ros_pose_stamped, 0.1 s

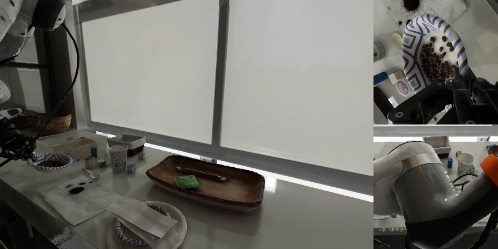R 275 410 105, 40 -32 -86, -65 57 -51, 10. Camera -7 -459 421, 84 49 -22, 50 -86 2
pose: {position: {x: 0.2750, y: 0.4103, z: 0.1053}, orientation: {x: -0.400, y: 0.877, z: -0.238, w: 0.118}}
gripper: {position: 0.0101}

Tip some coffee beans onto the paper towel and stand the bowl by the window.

pose: {position: {x: 0.2640, y: 0.3737, z: 0.1184}, orientation: {x: -0.421, y: 0.879, z: -0.196, w: 0.110}}
gripper: {position: 0.0097}
